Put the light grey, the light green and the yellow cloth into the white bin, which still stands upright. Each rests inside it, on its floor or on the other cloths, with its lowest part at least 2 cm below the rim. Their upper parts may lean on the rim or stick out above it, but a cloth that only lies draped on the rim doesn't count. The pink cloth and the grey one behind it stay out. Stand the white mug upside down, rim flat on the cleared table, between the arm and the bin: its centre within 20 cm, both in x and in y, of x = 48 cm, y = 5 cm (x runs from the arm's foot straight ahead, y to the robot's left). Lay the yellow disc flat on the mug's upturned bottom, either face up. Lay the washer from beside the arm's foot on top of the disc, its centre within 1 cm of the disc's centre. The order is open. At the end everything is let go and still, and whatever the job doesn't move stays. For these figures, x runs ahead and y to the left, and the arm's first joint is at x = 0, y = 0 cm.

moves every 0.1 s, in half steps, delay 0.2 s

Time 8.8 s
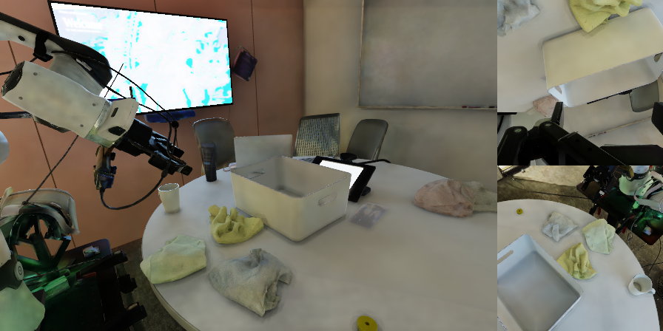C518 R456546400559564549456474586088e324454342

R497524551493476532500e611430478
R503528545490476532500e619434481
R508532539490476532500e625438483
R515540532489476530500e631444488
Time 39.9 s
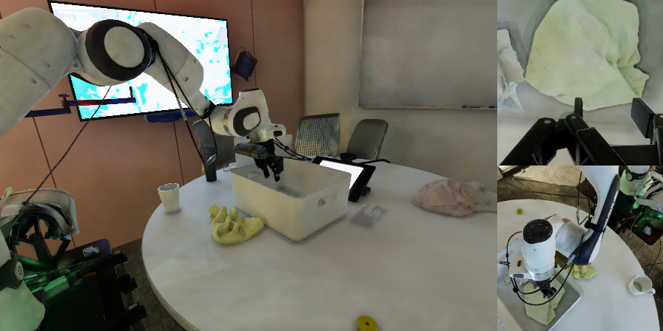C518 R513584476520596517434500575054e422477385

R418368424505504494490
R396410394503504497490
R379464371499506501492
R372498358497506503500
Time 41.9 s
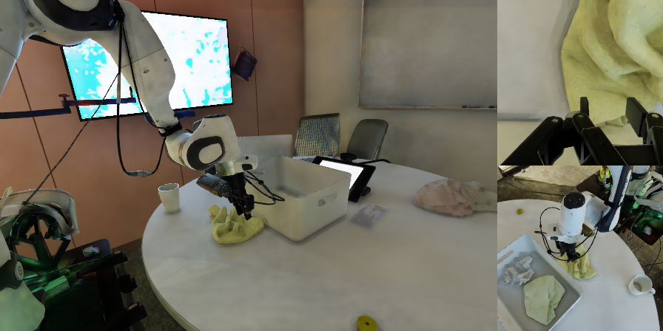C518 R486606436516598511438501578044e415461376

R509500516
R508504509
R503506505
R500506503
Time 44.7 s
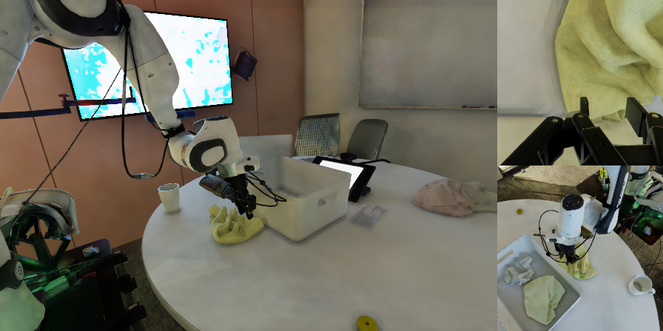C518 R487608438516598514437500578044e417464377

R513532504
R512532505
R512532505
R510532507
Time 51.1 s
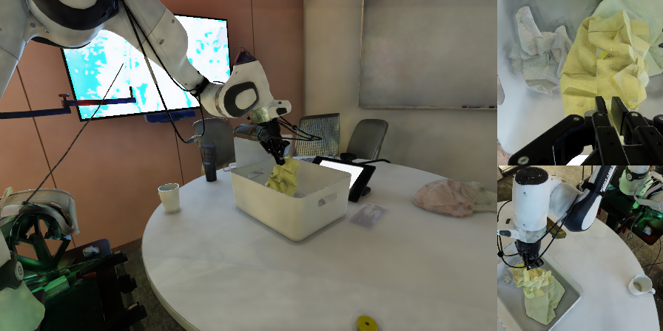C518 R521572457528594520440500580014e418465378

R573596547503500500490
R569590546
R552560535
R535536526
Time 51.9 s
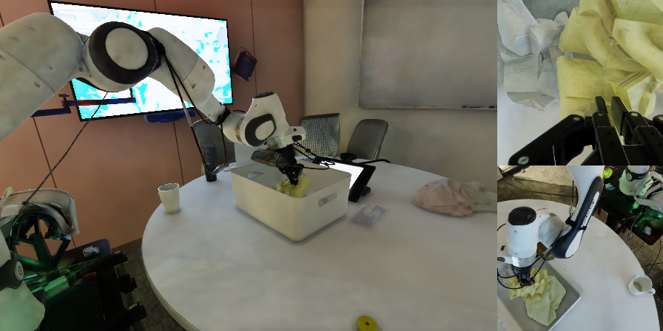C518 R533590465530593521441501581014e428485385

R501508501
R501508501
R500506500
R499506499
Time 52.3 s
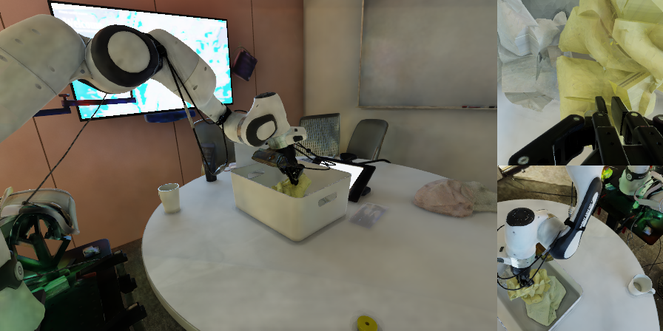C518 R534591465528593521441500580014e429486385

R499504499
R497502497
hold
hold
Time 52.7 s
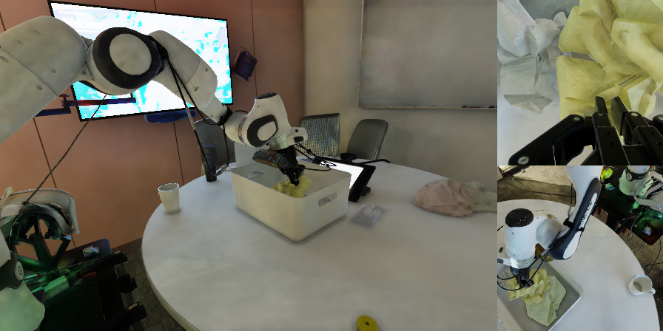C518 R534591465528594521441499580014e430486385

hold
hold
hold
hold
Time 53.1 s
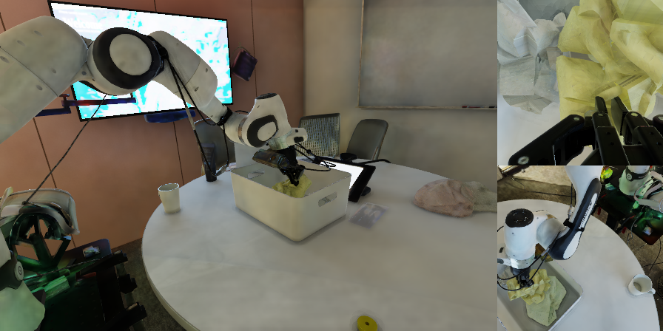C518 R534592465528594521441499580014e430486385

hold
hold
R499500499499500499540
R499500499499500499540
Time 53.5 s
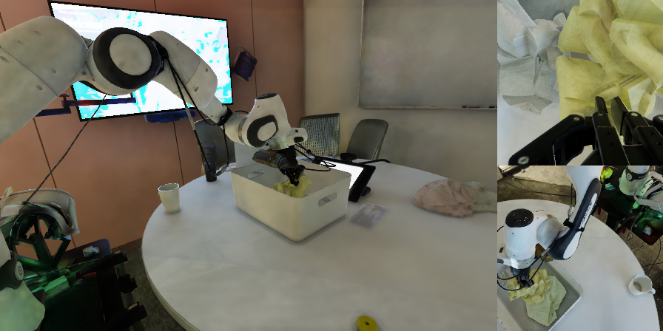C518 R534592465528594521441499580014e430486385

R499500499499500499540
R500496500499500499535
R501490501499500499525
R503486503500500497516
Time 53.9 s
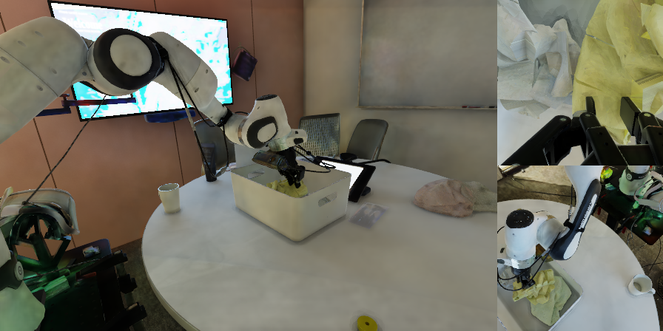C518 R533593465527594521441500580042e430487385

R503486503500500497507
R504488501
R504488501
R503490500
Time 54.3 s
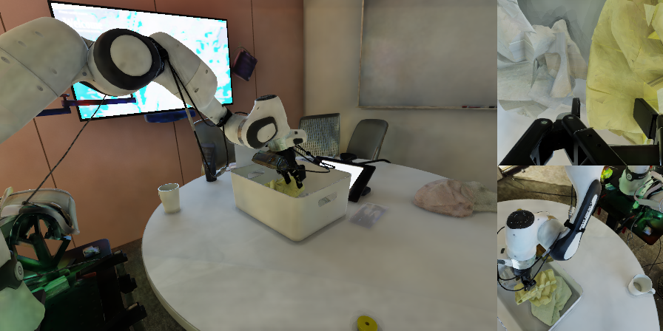C518 R533592465528594521440500580058e429487385

R501494499
hold
hold
R500504497
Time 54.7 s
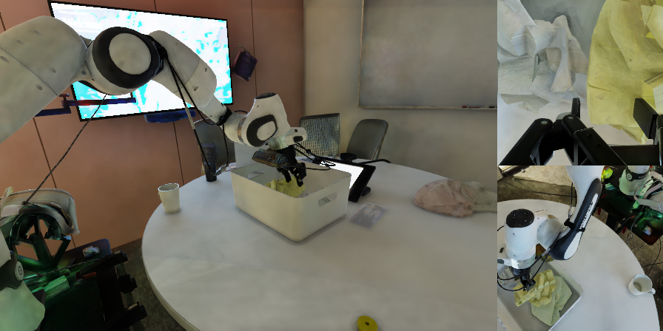C518 R534591465528594521440500580058e429486385

R487470491
R475436483499500501500
R456390471
R440354459499502504500
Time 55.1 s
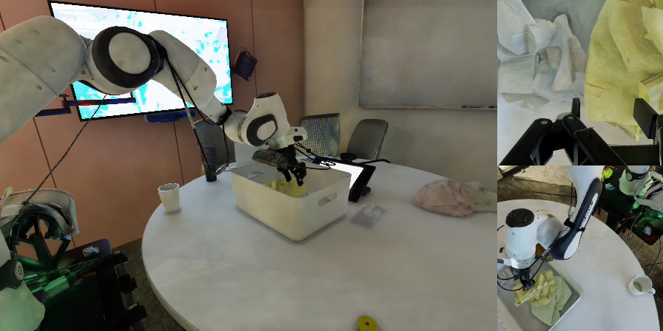C518 R533587465529593521440500580058e427481384

R409344448497494506530
R385348440496486507530
R345400439497464506528
R317450441499442504519
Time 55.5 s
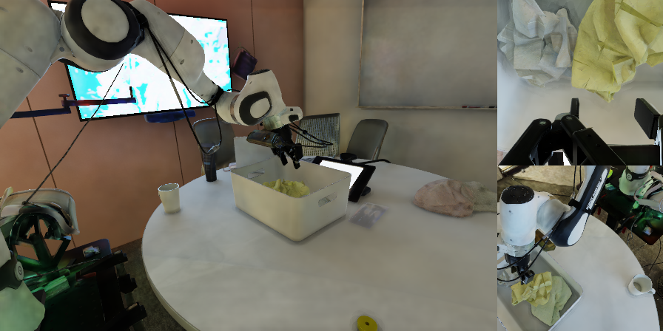C518 R527567463529593523439499579070e421469378

R296498446503428503510
R293520452507420501500
R300526450510418498500
R307522451511418497500
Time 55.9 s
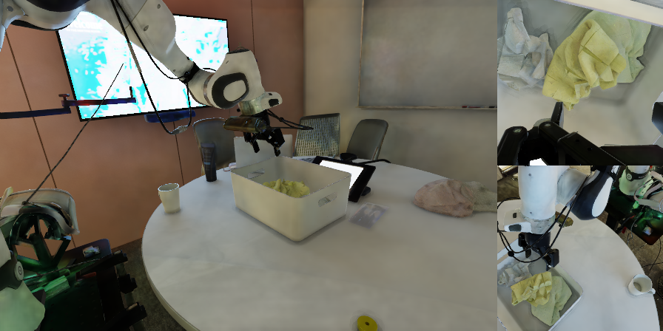C518 R497563457516594532415497552088e409452366

R313516457512418495500
R320514465511416494500
R328520486512416492500
R335526505512416492500
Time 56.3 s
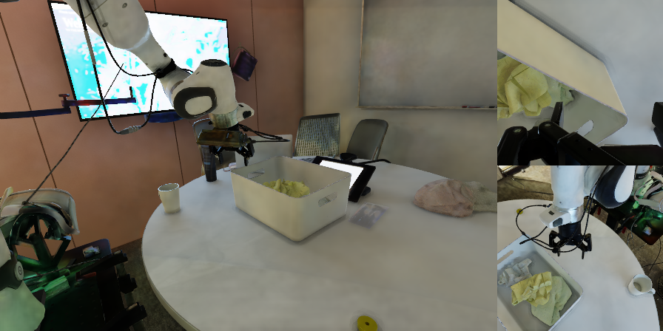C518 R472568453501592539402494517088e403446360

R345538536512416495500
R355548561513416498500
R364554583514416499500
R371564599516416501500
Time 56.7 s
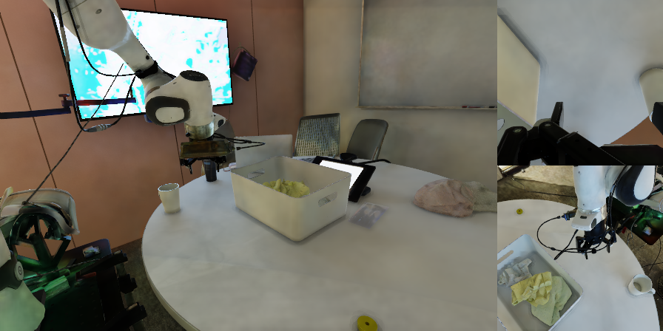C518 R446574455486591540404497474088e399444359

R377566613514420502500
R384566621514422502500
R406554611513432504500
R423544601512442505500
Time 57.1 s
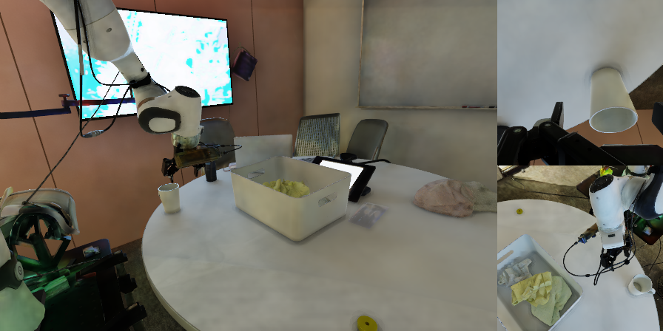C518 R425583466471589535423500437088e403448365

R460526574510462504500
R487512553507480504500
R505500537507490504500
R510494528506494503500
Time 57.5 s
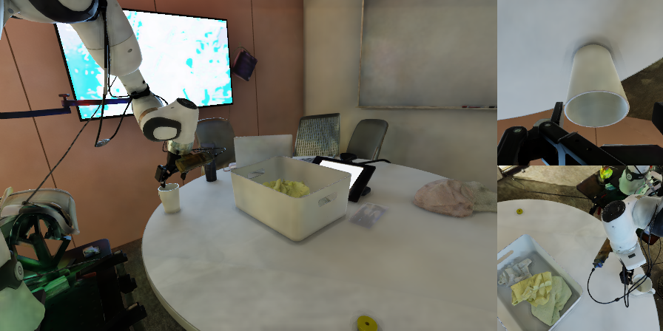C518 R414589475463588530439501421088e407454373

R510492525506496503500
R510492522504496504500
R508496518
R506500514
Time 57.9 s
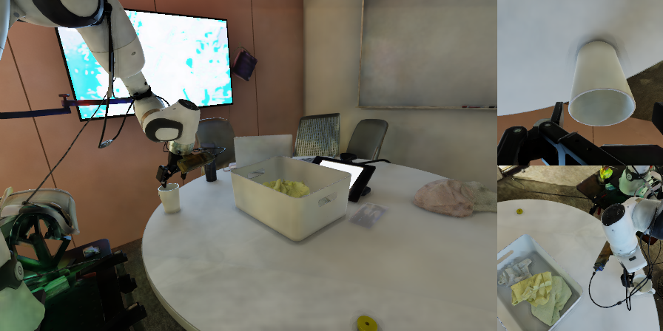C518 R414589477463588530440502420088e409455374

R503502508
R499502504
hold
R496498499
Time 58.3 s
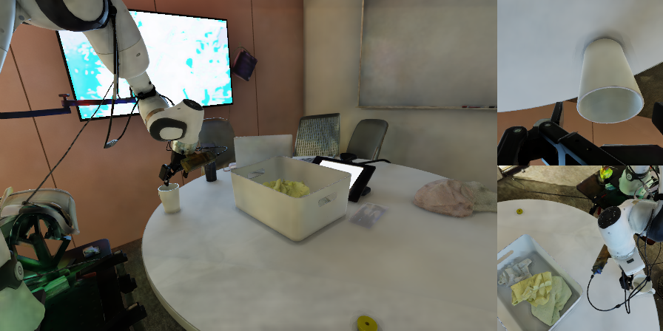C518 R416589479461587531441502420088e410457374

R497498497
R500498497
R501498496
R501498496
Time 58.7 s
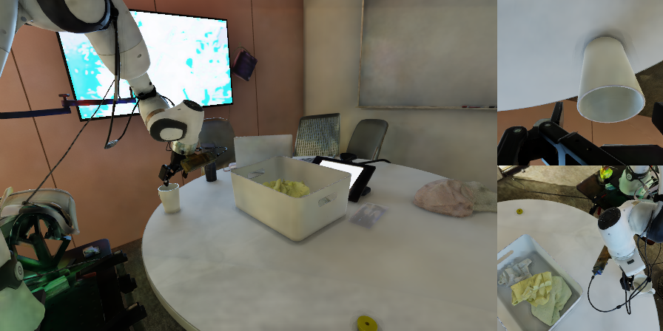C518 R415588479461587531441502419088e410457374

R501498496
R501498496
R501498496
R501498496
R501498496
R501498496
R500498494
R498498496
R498498496
R498500496
R498500496
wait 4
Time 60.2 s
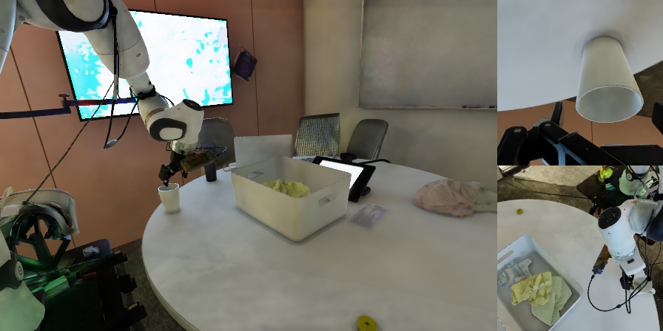C518 R415588478461587531441502419088e410457374

hold
R500522497
R498544493497498500500
R493562493
R489576501499496501500
R478574515
R469566529
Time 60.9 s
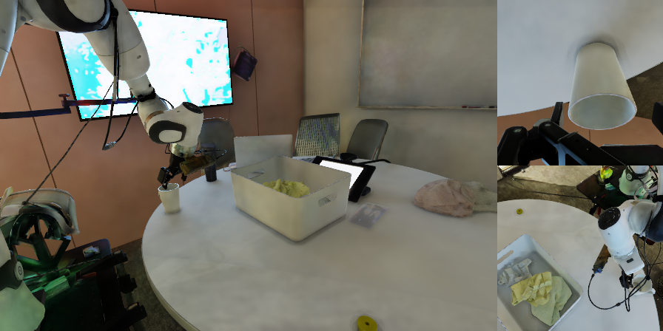C518 R414593476460587529441500419088e411458375

R465554539
R466542547
R473532548
R477528544
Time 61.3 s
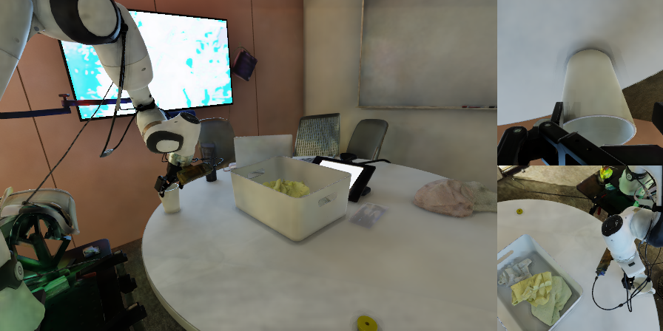C518 R408600477460587528443500418088e413462379

R488524535
R493522529
R500520524
R501520523
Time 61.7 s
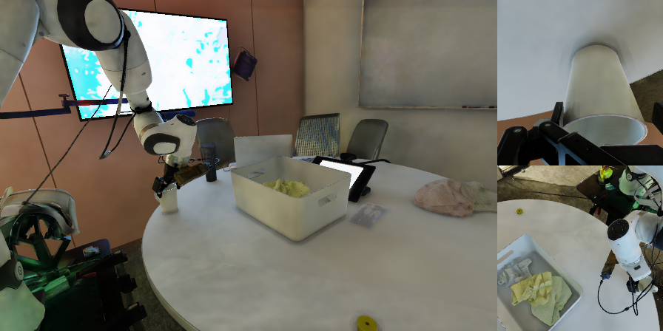C518 R406601479460587528443500418088e412463380

R501520523499502501460
R501518523499502501460
R501518520500502500460
R498516514500502500460
